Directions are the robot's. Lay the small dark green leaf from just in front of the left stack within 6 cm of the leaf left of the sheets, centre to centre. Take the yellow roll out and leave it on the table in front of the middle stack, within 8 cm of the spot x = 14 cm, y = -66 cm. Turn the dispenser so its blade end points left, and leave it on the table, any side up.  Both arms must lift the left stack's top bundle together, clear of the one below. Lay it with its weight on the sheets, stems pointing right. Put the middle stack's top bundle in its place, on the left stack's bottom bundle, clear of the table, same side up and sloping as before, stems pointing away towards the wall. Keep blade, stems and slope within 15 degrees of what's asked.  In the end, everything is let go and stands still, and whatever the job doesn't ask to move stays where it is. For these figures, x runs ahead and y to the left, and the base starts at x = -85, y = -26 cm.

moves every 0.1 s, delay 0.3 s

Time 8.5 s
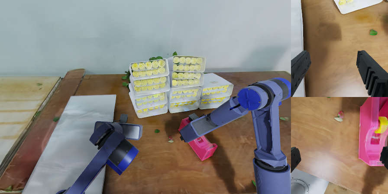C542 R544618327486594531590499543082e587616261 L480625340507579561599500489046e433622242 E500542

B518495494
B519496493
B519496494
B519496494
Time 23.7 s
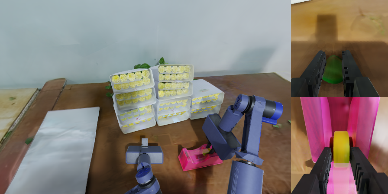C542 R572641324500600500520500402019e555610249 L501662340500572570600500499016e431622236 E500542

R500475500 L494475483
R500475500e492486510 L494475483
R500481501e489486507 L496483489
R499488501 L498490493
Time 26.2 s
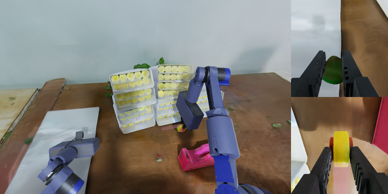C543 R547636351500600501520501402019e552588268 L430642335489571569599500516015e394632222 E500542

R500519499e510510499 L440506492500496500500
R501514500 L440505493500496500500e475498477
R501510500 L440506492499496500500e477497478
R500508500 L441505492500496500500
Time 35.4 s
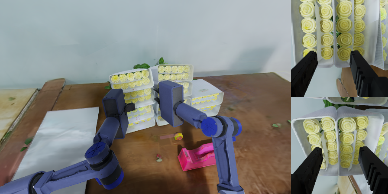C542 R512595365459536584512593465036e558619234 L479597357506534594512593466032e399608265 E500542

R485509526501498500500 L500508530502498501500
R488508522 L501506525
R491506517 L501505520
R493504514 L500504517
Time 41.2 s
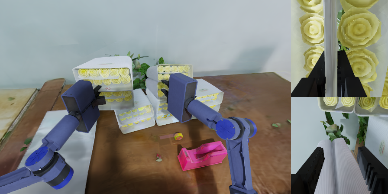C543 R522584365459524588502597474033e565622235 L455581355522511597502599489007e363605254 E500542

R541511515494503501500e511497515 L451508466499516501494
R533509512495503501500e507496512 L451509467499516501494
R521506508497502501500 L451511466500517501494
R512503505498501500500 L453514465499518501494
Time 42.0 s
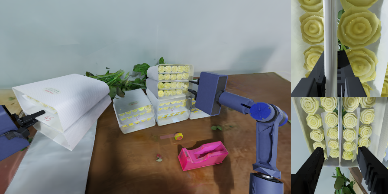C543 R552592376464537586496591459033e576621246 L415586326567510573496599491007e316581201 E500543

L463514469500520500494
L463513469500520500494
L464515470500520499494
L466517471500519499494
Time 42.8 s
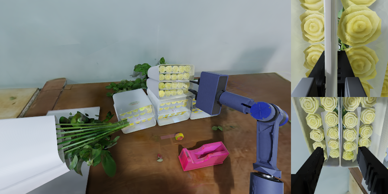C543 R552592376464537586496591459033e576621246 L383602297597512520489599494007e312574197 E500543

L502546500500506499494
L503537502500504499494
L503523501500503499494e514519514
L502512501e510513509
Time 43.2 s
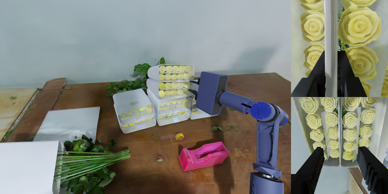C543 R552592376464537586496591459033e576621246 L379624292599512504488599496007e318586208 E500543

L501504501
hold
L500498501
L500498501
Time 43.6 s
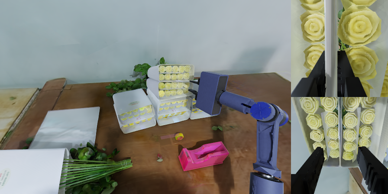C543 R552592376464537586496591459033e576621246 L380634292599512500488599496007e323592213 E500543

L500498501
hold
hold
hold
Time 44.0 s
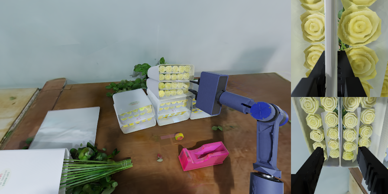C543 R552592376464537586496591459033e576621246 L380634292599512500488599496007e323593213 E500543

hold
R499501504 L500506500
R497503508 L500512500500501499494
R493506516500499500500 L500513500
R490509522 L500512500
R489510524500499499500 L500509500
R488509525500498499500 L501507500
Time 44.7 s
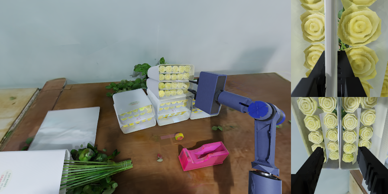C543 R552594379464538585496591458033e576620248 L380637292599511500489599496007e324594215 E500543

R491508520 L501504500500500500528
R493505515 L500502500500500500528
R494505513 L500501500499500500518
R494505512
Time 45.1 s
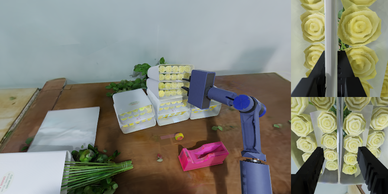C543 R547598389463538585498591458033e575617253 L379639292600509500491600497012e326596216 E500543

R494505512 L496501500
R494505513 L492501500
R495504511 L483499500
R496503508 L475497500
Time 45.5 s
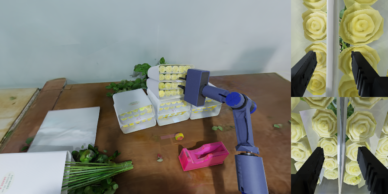C543 R545601395462538585498591458033e575614256 L379639293600509500491600497034e326596217 E500543

R498501504500500500466 L473491496
R500500501500500500466 L474487493
R500500500500500500480 L479484489
R500499500500500500493 L485481487
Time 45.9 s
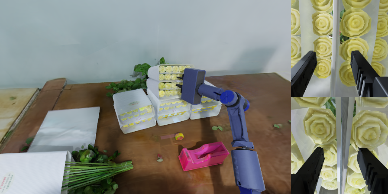C543 R543603399463538585498591458026e574612258 L371638292600508500492600497034e326595218 E500543

R500499500500500500493 L490485490
R500499500500500501494 L494493493
L497498497
hold
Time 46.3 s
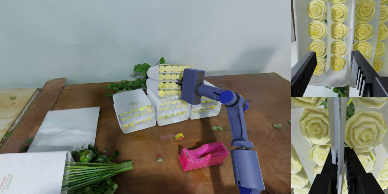C543 R543603399463539584499591458007e574612258 L363630288600509500491600497034e322591215 E500543

hold
hold
R500495499
R500490498501500500494
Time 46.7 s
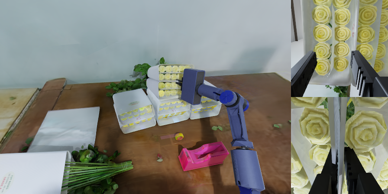C543 R543603399462539584499591458006e574612258 L362629287600509500491600497034e321589213 E500543

R499480497503500500494
R498471496505500500494
R487477494504500500494
R476485492503500499494
R460492490503499498494
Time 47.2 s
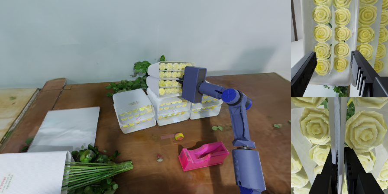C543 R542598398462537585498591460006e573612258 L362629287600509500491600497034e321589213 E500543

R450497489503499497494
R443498488503499497494
R440498487503499498494
R440498486502498498494e465489484
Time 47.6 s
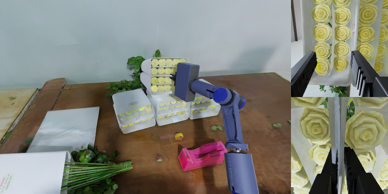C543 R530592394463533587500593464006e566611255 L362629287600509500491600497034e321589213 E500543

R442498487502498497494
R451499489503499497494
R460500491503499498494
R475510494e501502498
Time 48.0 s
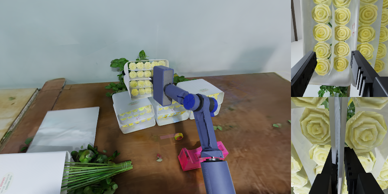C543 R505593389463532587504594467006e553607249 L362629287600509500491600497034e321589213 E500543

R487519497e512508501
R496523499
R499522500
R500515500
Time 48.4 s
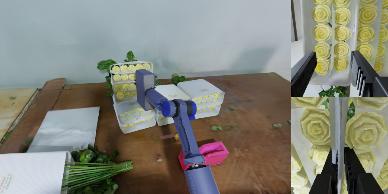C543 R489596385462531587505595469006e547605245 L362629287600509500491600497034e321589213 E500543

R500510500e510505503
R500506500e511504504
R501505501
R501503501
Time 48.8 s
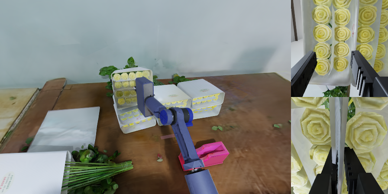C543 R489605385463531587506595469006e550608245 L362629287600509500491600497034e321589213 E500543

hold
hold
hold
R500499500500500500528
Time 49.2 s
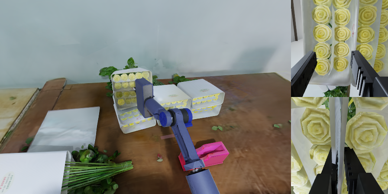C543 R489606385462530588506595470006e553609246 L362629287600509500491600497034e321589213 E500543

R500499500500500500528
R500500500500500499518
hold
hold
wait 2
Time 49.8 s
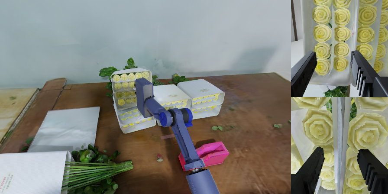C543 R489605386463530588506595470033e553610246 L362629287600509500491600497034e321589213 E500543

R501499496
R503497493
R507494485
R510492477
R512491471
R514490466e510517478
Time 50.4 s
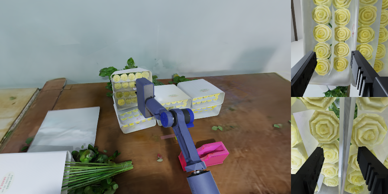C543 R490604384463530588506595470033e553610245 L362629287600509500491600497034e321589213 E500543

R513491469e510515480
R512493474
R508495483
R504498490
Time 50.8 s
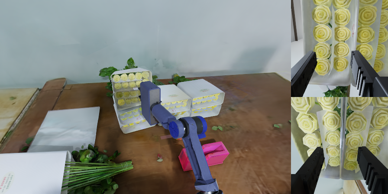C543 R496599370462529588505595470033e555617235 L362629287600509500491600497034e321589213 E500542

R502500495
hold
hold
hold
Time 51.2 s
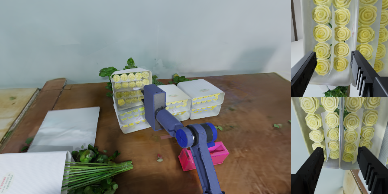C543 R498597364462530588505595470033e556620230 L362629287600509500491600497034e321589213 E500542

hold
hold
hold
hold
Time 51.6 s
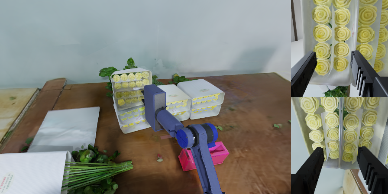C543 R498597364462530588506595470033e556620230 L362629287600509500491600497034e321589213 E500542

hold
hold
hold
hold
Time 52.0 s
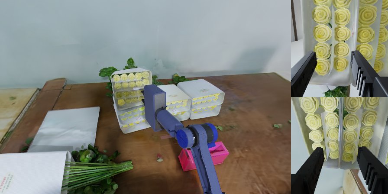C543 R499597364462530588506595470033e556620230 L362629287600509500491600497034e321589213 E500542

hold
hold
hold
hold
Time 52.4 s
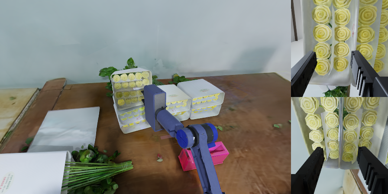C543 R499597364462530588506595470033e556620230 L362629287600509500491600497034e321589213 E500542

done
